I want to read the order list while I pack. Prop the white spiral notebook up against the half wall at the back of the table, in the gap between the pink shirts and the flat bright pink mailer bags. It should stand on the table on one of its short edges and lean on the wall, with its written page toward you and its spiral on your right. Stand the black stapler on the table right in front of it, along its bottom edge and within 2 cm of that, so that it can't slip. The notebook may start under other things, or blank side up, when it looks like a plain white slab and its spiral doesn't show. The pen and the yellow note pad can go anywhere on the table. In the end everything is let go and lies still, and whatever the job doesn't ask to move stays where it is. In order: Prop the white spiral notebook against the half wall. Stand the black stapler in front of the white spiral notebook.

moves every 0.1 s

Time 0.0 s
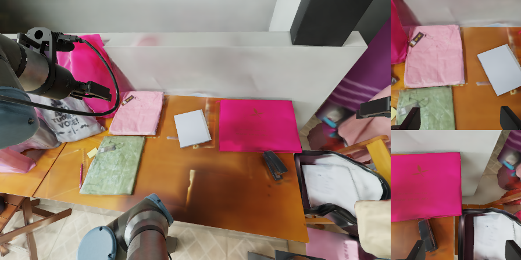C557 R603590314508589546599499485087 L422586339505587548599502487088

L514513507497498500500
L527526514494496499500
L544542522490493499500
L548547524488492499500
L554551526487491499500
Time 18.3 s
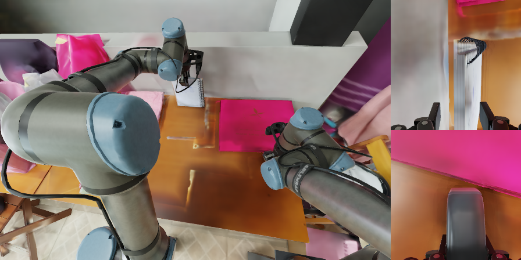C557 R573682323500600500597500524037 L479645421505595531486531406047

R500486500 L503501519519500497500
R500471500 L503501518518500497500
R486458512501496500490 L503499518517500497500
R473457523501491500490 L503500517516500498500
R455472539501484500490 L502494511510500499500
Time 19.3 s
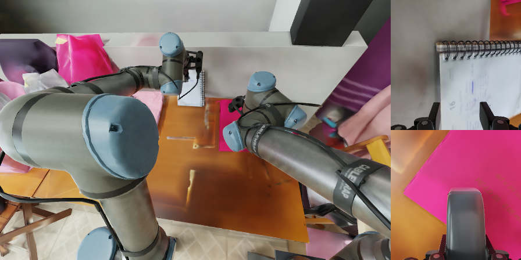C557 R540668350500600500579500561037 L481639429509582556488557419047

R441500550500478500490 L489471481499500501500
R441500550500479500490 L481470471496500501500
R441501550500479500490 L462476462491500502500
R441501550500478500490 L449483461487500502500
R440501551500478500490 L439488459485500502500
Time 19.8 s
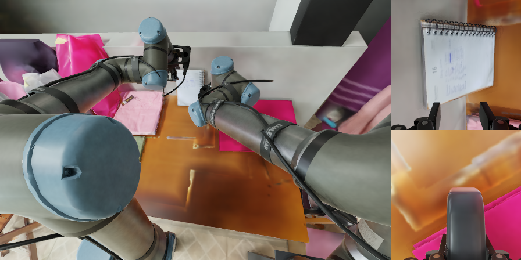C557 R516668371500600500557500582037 L469630417507588548486548413047

R440500551500478500490 L439488459485500502500
R440500550501479500490 L440488459485500502500
R441501550501478500490 L440489459485500502500
R443503549500479500490 L440488460485500502500
R444505549500479500490 L440487460485500503500
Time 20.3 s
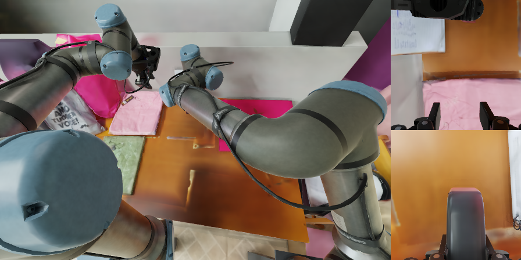C557 R489669394500600500526500597037 L441626398504597524485525404047

R457511539500487500490 L440487460485500503500
R468515529500495500490 L439487459485500503500
R486511514 L446489465487500502500
R493504506 L454490470489500502500
L475494483494500501500
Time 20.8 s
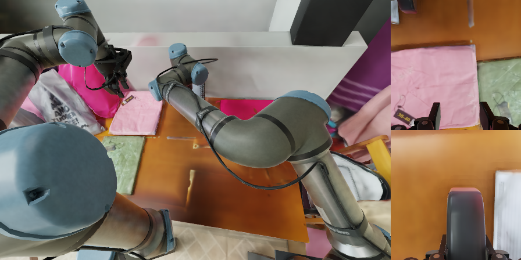C557 R476673405500600500516500599037 L414621380500600501485501401047

L489495493
L500497500
L500497500
hold
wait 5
R501506508
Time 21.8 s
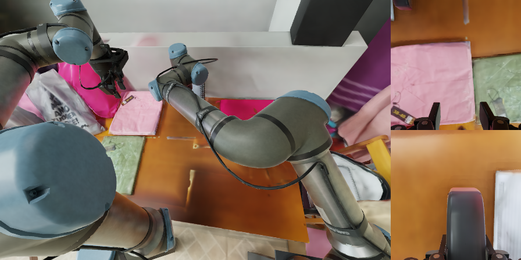C557 R476673405500600500516500599037 L413620379500600500485500401047

R502513516
R504519519
R505520515
R503517508
R502515504
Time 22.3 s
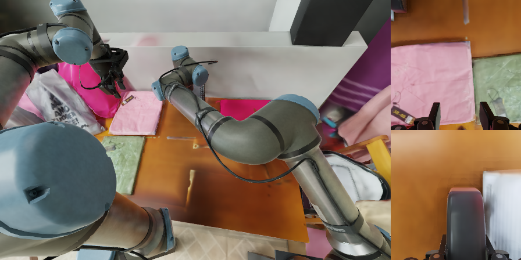C557 R477680412500600500516500599037 L413620379500600500485500401047

R501509501500500500514
R502506500500500499510
R502503500500500499510
R502503500500500499506
R500503500
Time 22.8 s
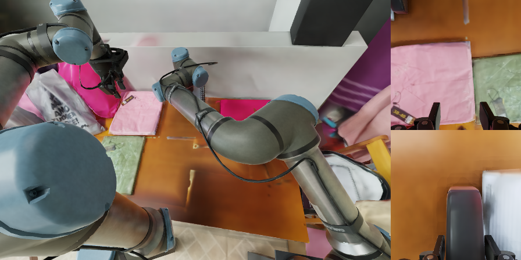C557 R477681412500600500516500599047 L413620379500600500485500401047

R500503500
R500502500
hold
hold
R501486499
R500472498
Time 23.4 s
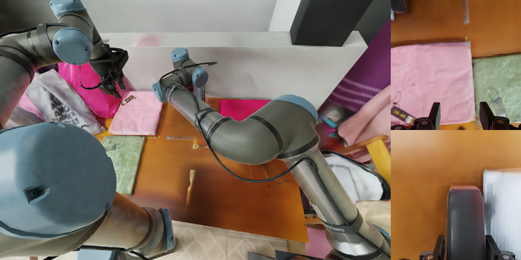C557 R477680411501600500516500599047 L413620379500600500485500401047

R506455494
R511448489
R532455473
R547465462
R558472454
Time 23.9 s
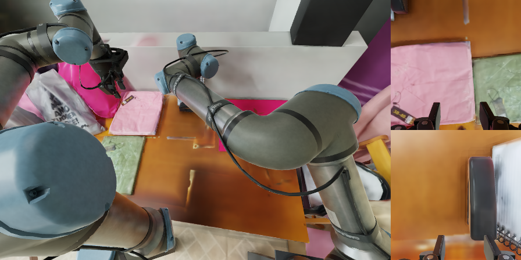C557 R487664403501600499516500599047 L413620379500600500485500401047

R556472455
R557473454
R557473454
R557472453
R557472453
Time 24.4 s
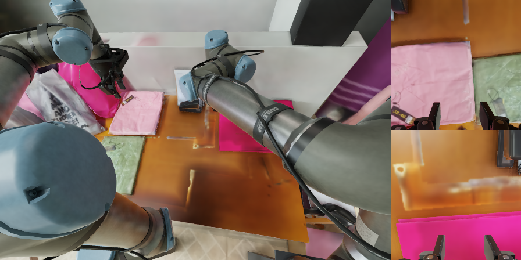C557 R515651379501600500516500599047 L413620379500600500485500401047

R550476459
R543479466
R524488482
R511494493
hold
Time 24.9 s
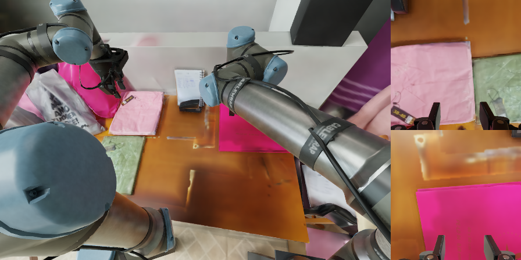C557 R529644368501600500516500599047 L413620379500600500485500401047

hold
hold
hold
hold
hold
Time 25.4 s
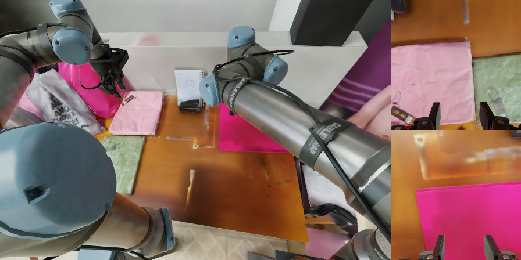C557 R529644369500600500516500599047 L413620379500600500485500401047

hold
hold
hold
hold
hold
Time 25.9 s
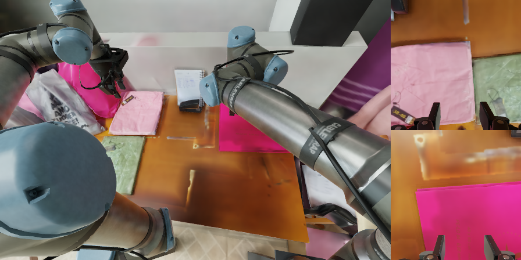C557 R529644369500600500516500599047 L413620379500600500485500401047

done
